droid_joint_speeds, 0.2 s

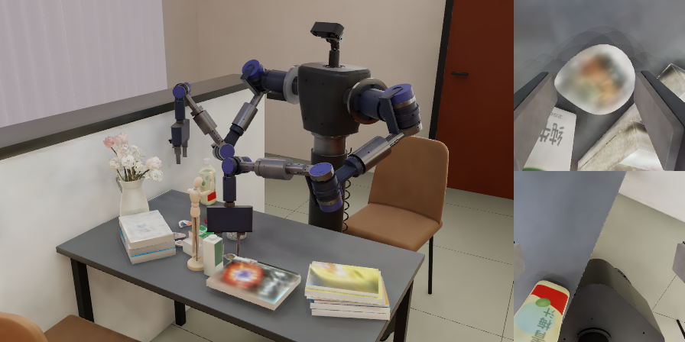R joints 132 -85 -54 -111 -32 143 1, 426 -476 181, 1 -2 -100, -68 -73 1, 90. L joints 21 76 -6 -69 -58 91 53, 572 196 39, 15 23 -96, -82 58 1, 46. Camera 1327 1480 891, -53 -78 -34, -83 56 0

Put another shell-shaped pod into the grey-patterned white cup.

[0.00, 0.00, 0.00, 0.00, 0.00, 0.00, 0.00, 0.00, -0.04, -0.01, -0.05, -0.04, -0.15, 0.04, 0.07, 0.53]
